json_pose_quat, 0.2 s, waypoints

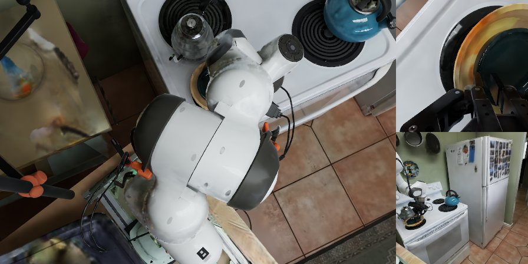R 381 186 74, -18 19 -97, -45 86 25, 17. Camera 58 -16 1229, 12 15 -98, 77 -64 0
{"arm": {"position": [0.381, 0.186, 0.074], "rotation": [0.064, 0.243, -0.961, -0.114], "gripper": 0.017}}

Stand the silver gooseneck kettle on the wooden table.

{"arm": {"position": [0.394, 0.200, 0.138], "rotation": [0.071, 0.238, -0.964, -0.097], "gripper": 0.050}}
